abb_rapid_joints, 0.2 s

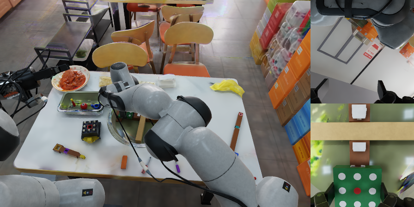R joints 53 59 -18 -69 20 126 126, 568 220 5, 0 0 -100, -100 7 0, 79. L joints 12 -16 37 -140 -75 79 -90, 427 360 461, 50 -87 5, 71 37 -59, 89. Camera -120 -2 952, 63 5 -78, 8 -100 0
T_ROB_R: MoveAbsJ [53.1,59.4,-18.1,-68.7,19.6,125.6,126.0], vmax, fine, tool0;
T_ROB_R: g_MoveTo 78.5;
T_ROB_L: MoveAbsJ [11.8,-15.7,36.7,-140.2,-74.6,79.3,-89.7], vmax, fine, tool0;
T_ROB_L: g_MoveTo 89.2;

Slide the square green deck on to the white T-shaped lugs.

T_ROB_R: MoveAbsJ [53.3,58.5,-18.1,-69.6,19.6,125.6,125.6], vmax, fine, tool0;
T_ROB_R: g_MoveTo 38.6;
T_ROB_L: g_MoveTo 89.6;
